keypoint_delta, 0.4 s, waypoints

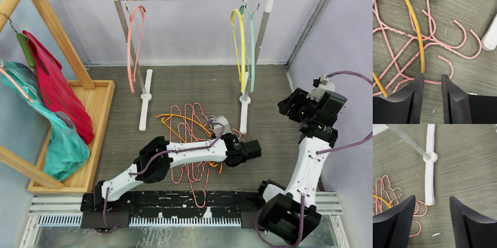R 356 683 461, -2 47 88, 93 34 -16, 49. L 137 855 389, -9 65 76, 94 -20 28, 24. Camera 941, -1 87 49, 100 1 0

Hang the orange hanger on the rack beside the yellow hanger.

R500500500496498501504501499 L494507495486492507493486511
